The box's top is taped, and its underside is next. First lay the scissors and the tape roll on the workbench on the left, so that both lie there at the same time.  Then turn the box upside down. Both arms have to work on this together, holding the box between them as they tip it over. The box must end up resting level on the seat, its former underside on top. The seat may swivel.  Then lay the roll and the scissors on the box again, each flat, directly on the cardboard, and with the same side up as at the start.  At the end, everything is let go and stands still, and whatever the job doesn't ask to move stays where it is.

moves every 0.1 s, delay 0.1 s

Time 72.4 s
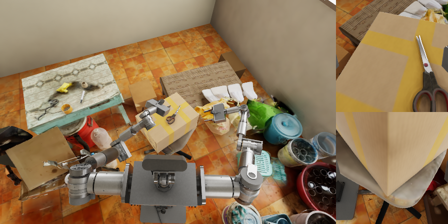C562 R585826414415552501503502600079e631780336 L502783417541564565585500447080e421789338

L495505505500499500500e496500501
L479521520498496501500e486502501
L454542539496491503500e473504500
L425561555494487504500e459505499
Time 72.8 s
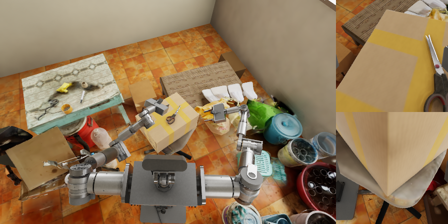C562 R585826414415552501503502600079e631780336 L494791426536566566588500452080e415790338

L394575564493483504500e447505496
L361581566494479504500e438503493
L407549538496486503500e460501495
L390549531496484502500e458499493
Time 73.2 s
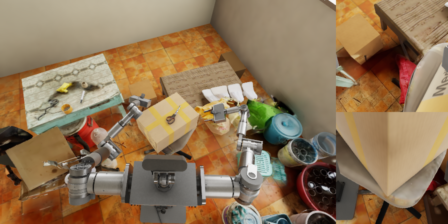C562 R585826414415552501503502600079e631780336 L451819449516573566597502474080e396791336

L339559538498478501500e442496488
L374541523498483502500e456495491
L367533510499482502500e457493489
L320534506502476500500e446488484
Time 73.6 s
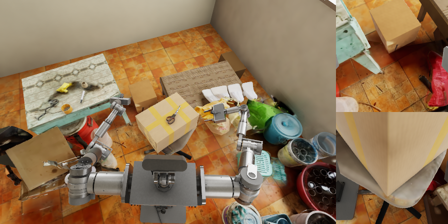C562 R585826414415552501503502600079e631780336 L402836462502573568600500497080e378790332

L363523498500482502500e460490488
L369510487502483502500e463488488
L337504477506479501500e456484483
L380501477503484502500e468487487
